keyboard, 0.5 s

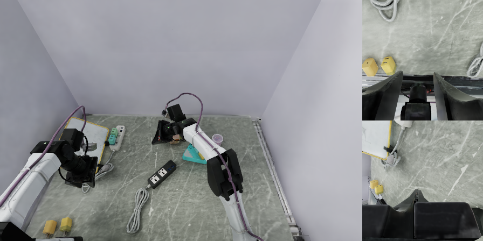R -126 720 512, -76 61 23, 65 69 31, 0. L -369 705 292, 1 99 15, 100 -1 3, 48. Camera 864, 1 74 67, 100 -1 0

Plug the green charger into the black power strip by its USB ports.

L> d6 f5 w144 i20 e2 j1
